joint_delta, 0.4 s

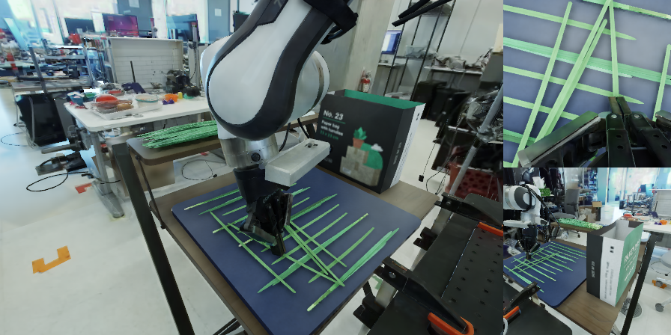R joints 18 50 1 -100 -1 128 4, 513 181 27, -36 -11 -93, -27 96 -1, 5. Camera 290 437 361, 68 -57 -46, -62 -78 4

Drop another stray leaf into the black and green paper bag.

R487413491443498488486495
